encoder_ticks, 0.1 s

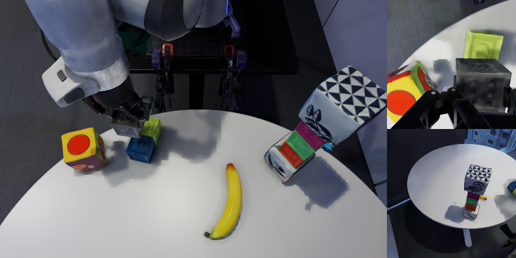R joints -20 11 -2 -149 3 159 -17, 406 -170 124, 0 1 -100, 14 99 1, 49. Camera 673 -19 615, -45 -1 -89, -2 100 0
1819,2174,2020,355,2088,3861,1854,49

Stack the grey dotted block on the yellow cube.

1774,2191,2012,416,2068,3820,1720,8
